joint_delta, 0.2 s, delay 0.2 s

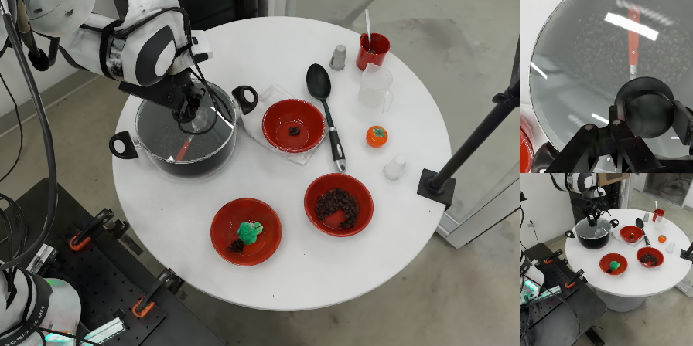R joints 6 23 8 -133 -8 156 4, 502 135 153, 0 0 -100, -29 96 0, 45. Camera 181 -385 950, 35 30 -89, 65 -76 0

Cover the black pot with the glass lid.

R500500500497497503506525
